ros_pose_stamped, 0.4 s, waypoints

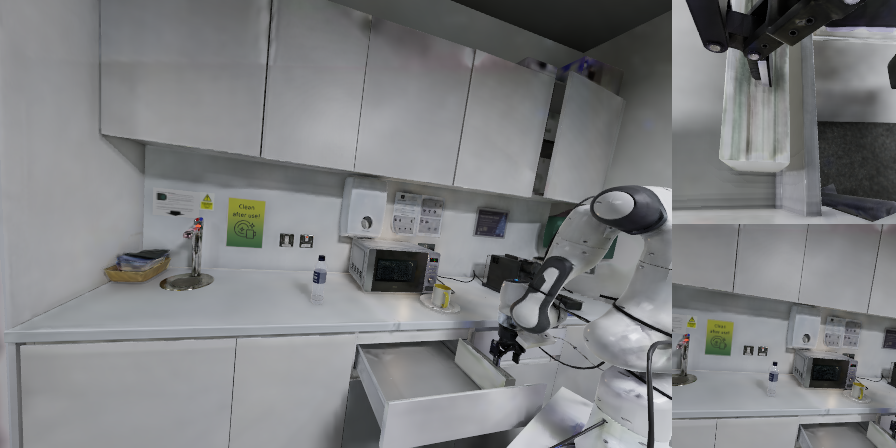R 282 -115 -85, -2 -8 -100, -30 -95 8, 87. Camera -28 909 466, 86 -50 -10, -49 -86 11
pose: {position: {x: 0.2821, y: -0.1152, z: -0.0854}, orientation: {x: 0.988, y: -0.152, z: -0.005, w: 0.042}}
gripper: {position: 0.0873}

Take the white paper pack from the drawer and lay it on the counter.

pose: {position: {x: 0.3113, y: -0.0950, z: -0.0632}, orientation: {x: 0.989, y: -0.148, z: -0.004, w: 0.020}}
gripper: {position: 0.0876}
